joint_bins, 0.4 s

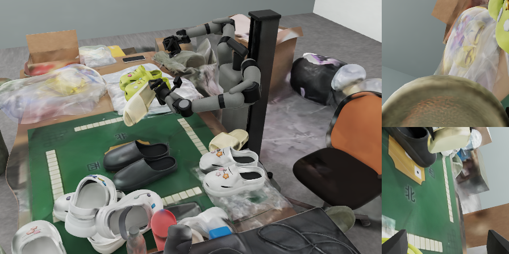R joints -80 118 -72 -121 37 -59 -33, 299 -227 285, 52 84 -18, 45 -8 89, 50. L joints -83 60 -77 -94 21 -48 -7, 465 56 239, 32 -95 -3, -39 -10 -92, 76. Camera 798 1497 1013, -28 -78 -56, -94 34 0

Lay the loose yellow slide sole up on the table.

131 110 126 111 134 153 148 143 128 127 127 129 128 128 128 100
